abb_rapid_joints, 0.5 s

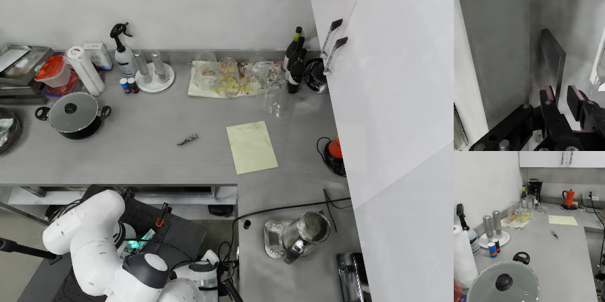R joints -121 56 26 -127 139 145 82, 106 -494 -79, 49 -59 -64, -24 61 -76, 21. Camera -43 -504 1328, 42 16 -89, 35 -93 0
MoveAbsJ [-120.8,55.5,26.2,-126.6,139.3,144.5,82.4], vmax, fine, tool0;
g_MoveTo 21.3;

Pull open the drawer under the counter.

MoveAbsJ [-120.6,55.7,26.4,-126.3,139.9,143.9,82.3], vmax, fine, tool0;
g_MoveTo 0.4;
